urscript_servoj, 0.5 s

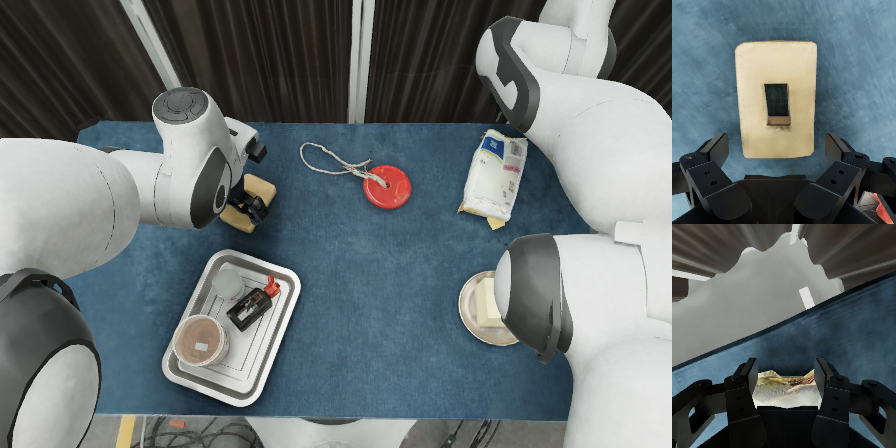R joints -1 60 -11 -60 10 119 -34, 766 -345 59, -2 -1 -100, -37 -93 1, 50. L joints -4 25 -1 -126 0 151 -24, 552 200 48, -1 0 -100, -44 -90 0, 85. Camera 208 -16 859, 37 3 -93, 4 -100 -1
servoj([-0.0095, 1.0519, -0.1869, -1.0508, 0.1737, 2.0758, -0.6016]) # right
rq_move(104) # right
servoj([-0.0772, 0.4432, -0.0091, -2.1944, 0.0039, 2.6316, -0.4210]) # left
rq_move(1) # left

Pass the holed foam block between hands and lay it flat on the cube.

servoj([0.0015, 1.0019, -0.1778, -1.2210, 0.1859, 2.2050, -0.6214]) # right
rq_move(103) # right
servoj([-0.0788, 0.4974, -0.0074, -2.1806, 0.0046, 2.6752, -0.4269]) # left
